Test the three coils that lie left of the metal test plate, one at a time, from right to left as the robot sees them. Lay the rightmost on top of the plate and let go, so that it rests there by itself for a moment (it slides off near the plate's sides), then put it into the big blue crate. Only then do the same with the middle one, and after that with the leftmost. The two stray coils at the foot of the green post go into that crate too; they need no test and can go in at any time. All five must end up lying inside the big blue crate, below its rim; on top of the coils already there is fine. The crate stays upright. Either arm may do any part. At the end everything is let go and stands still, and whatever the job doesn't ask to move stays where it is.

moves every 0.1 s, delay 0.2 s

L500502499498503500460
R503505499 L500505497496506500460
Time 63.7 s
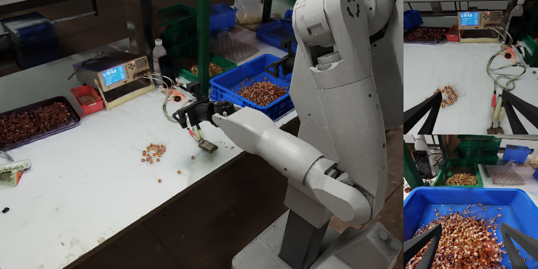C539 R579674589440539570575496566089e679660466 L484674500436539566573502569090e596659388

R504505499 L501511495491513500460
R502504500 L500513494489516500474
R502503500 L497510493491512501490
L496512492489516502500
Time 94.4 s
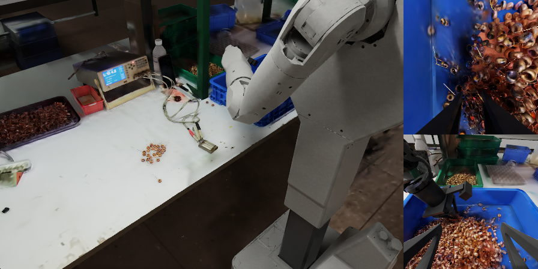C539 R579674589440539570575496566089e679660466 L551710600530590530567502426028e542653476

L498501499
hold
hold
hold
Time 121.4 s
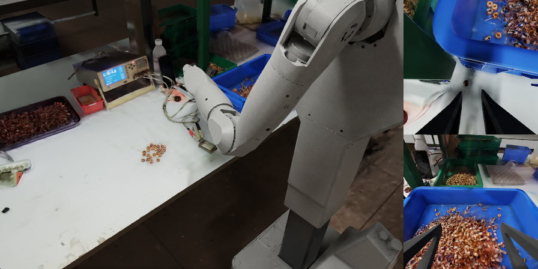C539 R579674589440539570575496566089e679660466 L508709575528583549582505443028e531661447

L501498503
L501498502
hold
hold
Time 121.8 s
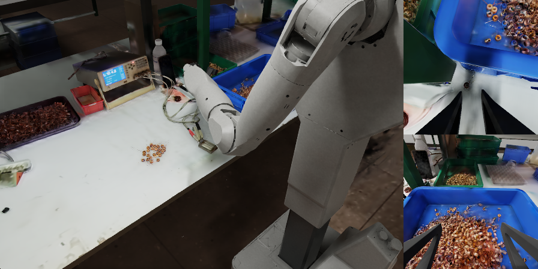C539 R579674589440539570575496566089e679660466 L508708575529582549582506443028e531661447

L500507503
L501515506
L502516506
L502513505
L501510504
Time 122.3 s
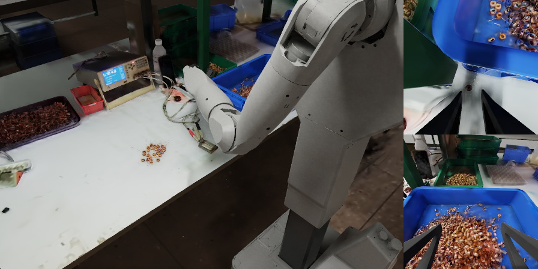C539 R579674589440539570575496566089e679660466 L508713577528582550582506443028e532661449

L501507504
L501507503
L502508503
L501505502500500500472
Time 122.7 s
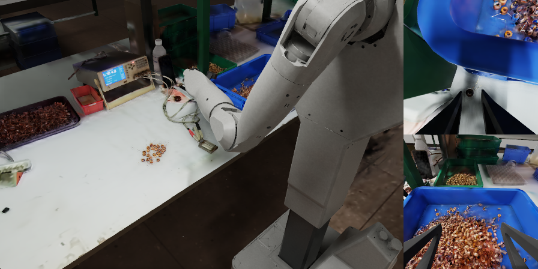C539 R579674589440539570575496566089e679660466 L508715579528582550582506443028e532660451

L501502501501500500472
L503502499500501500486
L502502498500501500490
L501501499500500500490
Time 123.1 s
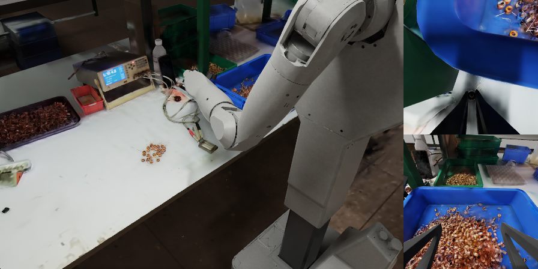C539 R579674589440539570575496566089e679660466 L508716580528581551582507444011e533660452

L501501499499500500490
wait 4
L499492496
L499484492
L498466488
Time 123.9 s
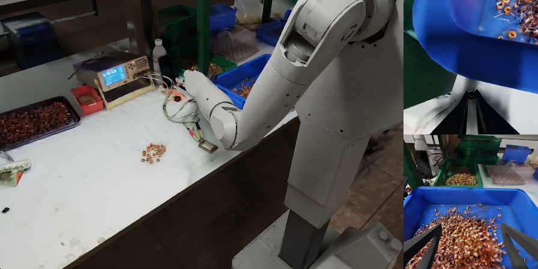C539 R579674589440539570575496566089e679660466 L508715580528582551582507443011e532660451

L494458481
L501451486499502501490
L507448493497503502490
L520456505497504503490
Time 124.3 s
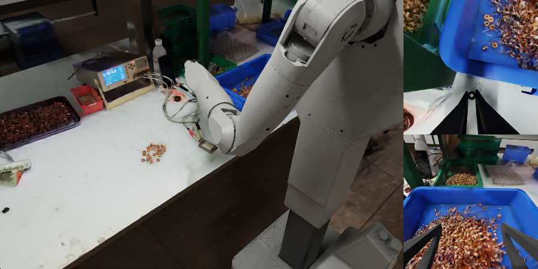C539 R579674589440539570575496566089e679660466 L510700575530582549581505442011e529660447

L529462516498505503490
L543480524497506503490
L552494529496506503490
L554508533495506502490
